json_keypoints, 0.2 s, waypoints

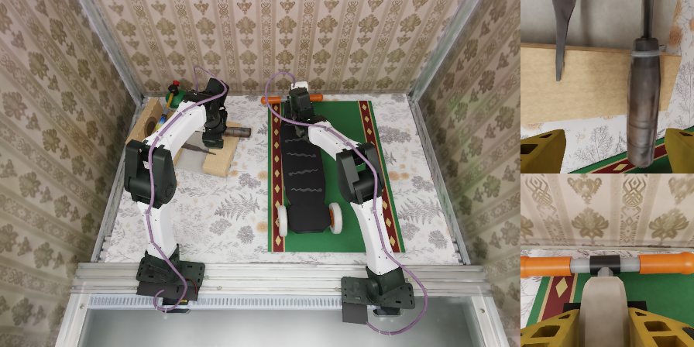R 618 -39 107, 86 13 -50, 15 -99 0, 28. L 443 218 133, 33 5 -94, 94 0 33, 65. Camera -149 -9 938, 48 7 -87, 10 -99 -3
{"right": {"points": [514.9, -54.0, 166.7, 614.1, -15.1, 106.5, 621.1, -62.7, 106.5]}, "left": {"points": [403.4, 212.5, 245.5, 483.3, 218.1, 146.7, 403.5, 218.3, 118.4]}}

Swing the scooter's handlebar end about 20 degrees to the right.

{"right": {"points": [520.0, -92.8, 157.9, 622.5, -80.5, 95.9, 622.9, -100.4, 95.9]}, "left": {"points": [402.0, 212.9, 245.8, 483.6, 219.0, 148.1, 403.5, 218.7, 118.5]}}
